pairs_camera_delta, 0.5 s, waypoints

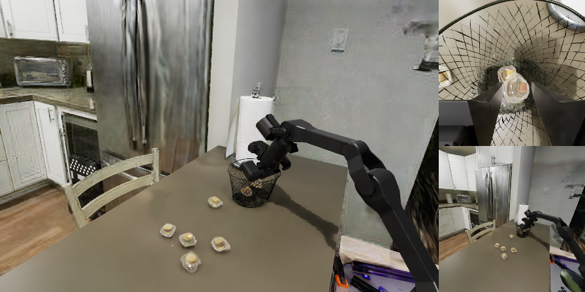R 132 112 923, -33 66 68, 82 -16 55, 39. Camera 496, 6 -94 -35

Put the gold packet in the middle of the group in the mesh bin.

position x=+1 y=-1 z=+0 grip=+7
